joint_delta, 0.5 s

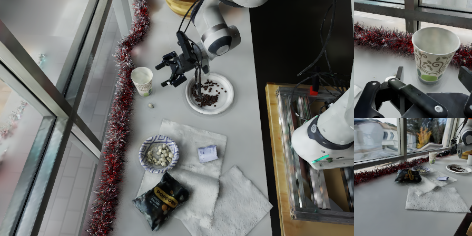R joints -38 38 0 -122 111 123 22, 574 -236 99, 84 34 -42, 37 -93 -1, 88. Camera 451 331 851, 4 -46 -89, -100 -9 0

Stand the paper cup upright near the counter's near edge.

R492526497520505501486500
